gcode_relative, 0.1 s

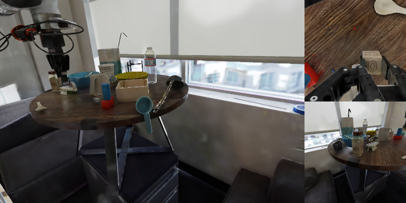R 366 36 115, 0 0 -100, 5 100 0, 29. Camera 70 -610 241, 75 55 -37, 58 -81 -5

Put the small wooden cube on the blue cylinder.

G91 G1 X2.9 Y-6.2 Z1.5 A0.0 B-0.2 C0.3 S0.0
